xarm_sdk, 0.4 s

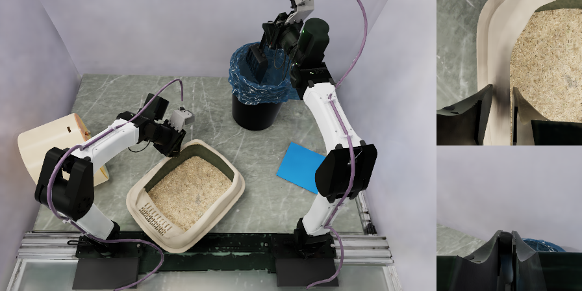R 544 -169 434, 91 40 8, 40 -91 -8, 11. L 296 114 113, 24 -50 -83, -73 -66 18, 21. Camera -182 -1 965, 51 -3 -86, -1 -100 3
right.set_servo_cartesian([543.5, -168.8, 433.8, -47.1, -83.5, -109.1])
right.set_gripper_position(111)
left.set_servo_cartesian([296.0, 114.3, 112.8, 167.6, -31.5, -41.6])
left.set_gripper_position(210)

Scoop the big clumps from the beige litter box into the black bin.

right.set_servo_cartesian([495.3, -127.9, 489.4, 54.2, -76.1, -209.2])
right.set_gripper_position(0)
left.set_servo_cartesian([293.2, 119.0, 104.9, 168.1, -30.1, -42.0])
left.set_gripper_position(118)
